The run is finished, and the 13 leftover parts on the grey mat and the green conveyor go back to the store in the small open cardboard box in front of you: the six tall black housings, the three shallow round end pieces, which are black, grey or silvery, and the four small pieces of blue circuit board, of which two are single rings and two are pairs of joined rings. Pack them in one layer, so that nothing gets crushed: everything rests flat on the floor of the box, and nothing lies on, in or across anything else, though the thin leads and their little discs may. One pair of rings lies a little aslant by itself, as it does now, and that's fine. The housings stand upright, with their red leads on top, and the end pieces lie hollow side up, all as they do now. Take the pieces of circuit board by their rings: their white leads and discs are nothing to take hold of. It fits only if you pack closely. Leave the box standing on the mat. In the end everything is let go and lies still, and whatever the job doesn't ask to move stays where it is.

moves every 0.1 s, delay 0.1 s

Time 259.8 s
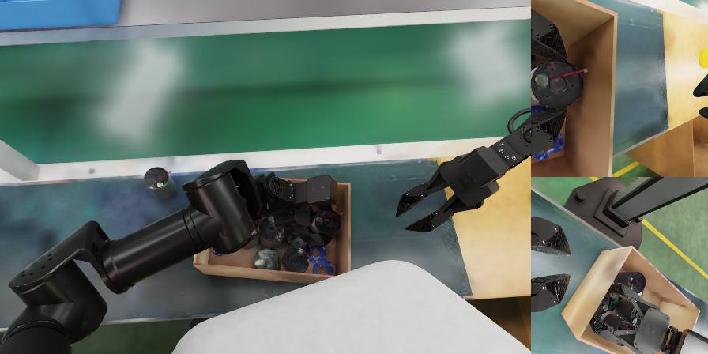C568 R567669295447580471451500587023e638596240 L539699302567574497495500400059e429637256

hold
L501500500500500500514
L500500500500500500506
hold
hold
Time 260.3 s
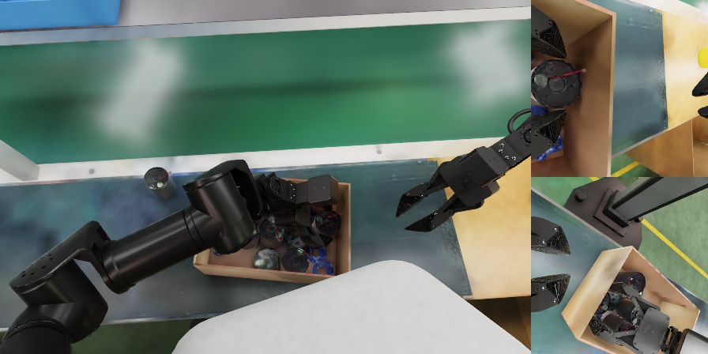C568 R567669295447580471451500587023e638596240 L539699302567574497495500400066e429637256

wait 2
L500489500
L499477500
L497458499
L493447498
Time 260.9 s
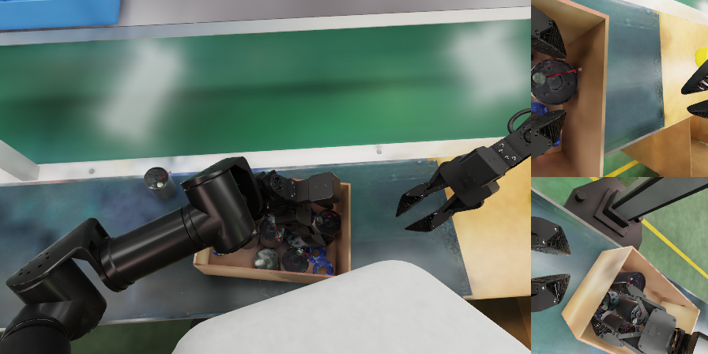C568 R567669295447580471451500587023e638596240 L539694301566575496495499400065e429636258

L495440500501501500500
L496440502501502502500
L485459507502505504500
L474479510503507505500e487479510
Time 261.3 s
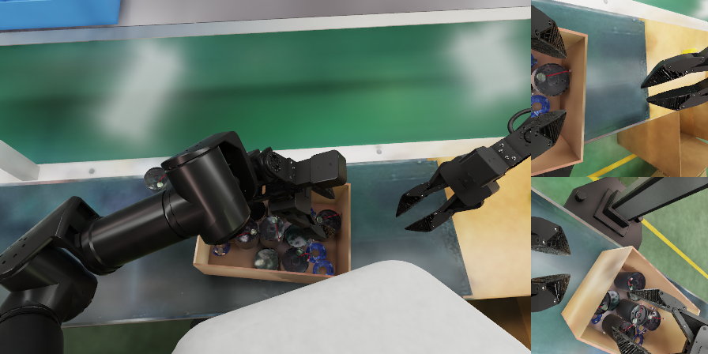C568 R567669295447580471451500587023e638596240 L536672301565576494493499400065e426629263

L463493512502506508500e482480506
L478497506500504505500
L477498508501504504500
L468502508501506506500
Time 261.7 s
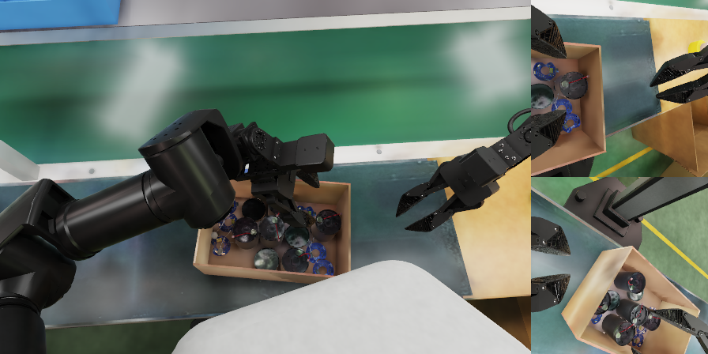C568 R567669295447580471451500587023e638596240 L525668304558581491484500401065e421621266

L461502513502506508500
L475501509501503505500
L475502508501503505500
L469503507501506506500
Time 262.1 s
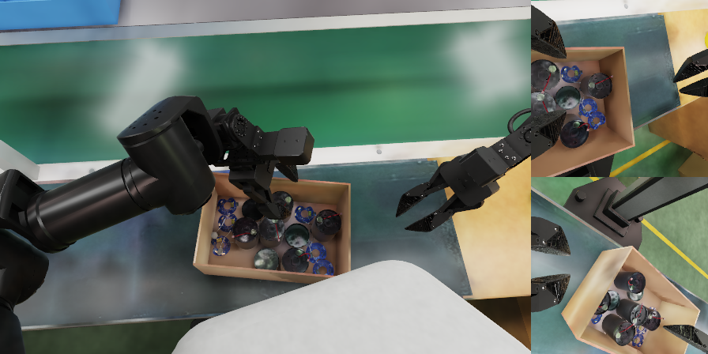C568 R567669295447580471451500587023e638596240 L514669307551585488477501403065e415615266

L462504512502506507500
L474503508501503505500
L474503508501503505500
L469503508502506506500
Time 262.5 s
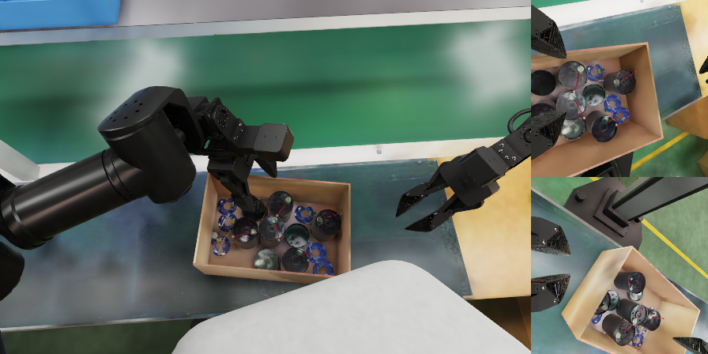C568 R567669295447580471451500587023e638596240 L502670310544589486470500405065e410610265

L462505512503506507500
L475503507501504505500e494498496
L474504507501503505500e494499495
L470504508502505505500
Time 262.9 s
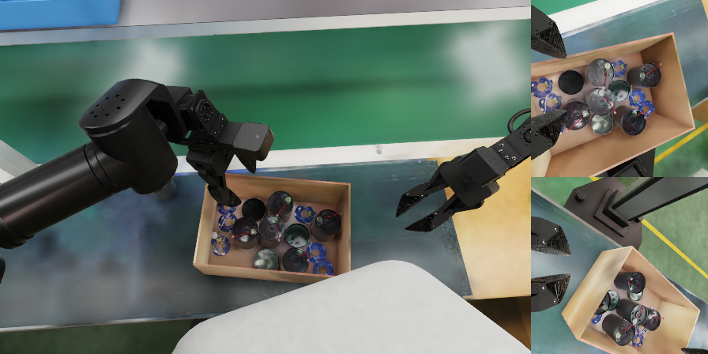C568 R567669295447580471451500587023e638596240 L491671313535593486462501407065e407607264

L462505511503506507500
L475504508502503505500
L476504507501503504500
L469504508502506505500
